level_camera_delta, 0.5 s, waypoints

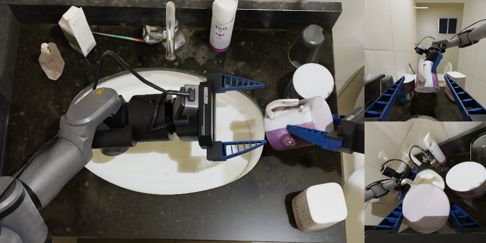R 217 858 273, -83 44 34, 56 68 48, 83. L 132 836 283, 97 -24 -1, -2 -3 -100, 100. Camera 984, 0 95 31, 100 0 0

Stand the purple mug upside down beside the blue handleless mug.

R537511479501488462481 L473488501499500500501
